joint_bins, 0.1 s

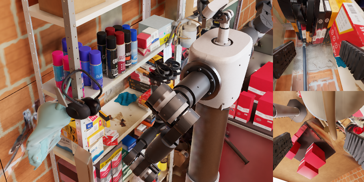R joints 37 27 146 104 -74 87 -5, 338 -504 484, -2 0 -100, 65 -76 -1, 80. L joints 61 89 -3 -80 55 33 1, 426 -130 160, 66 -73 -17, -11 13 -99, 67. Camera -511 1331 1360, 48 -67 -57, -81 -59 0

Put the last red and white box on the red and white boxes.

128 128 128 128 128 128 128 255 132 127 128 141 172 124 85 169
